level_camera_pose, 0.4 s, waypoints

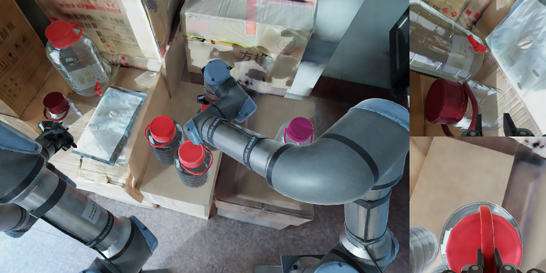R 22 916 587, -1 97 26, 100 -1 6, 13. L -578 924 490, -10 61 79, 54 70 -47, 28. Camera 1832, -2 90 43, 100 2 0
R505729397499597526600499506013 L355731372490561579554570453028

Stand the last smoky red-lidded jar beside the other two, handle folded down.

R493733394498597525600500509000
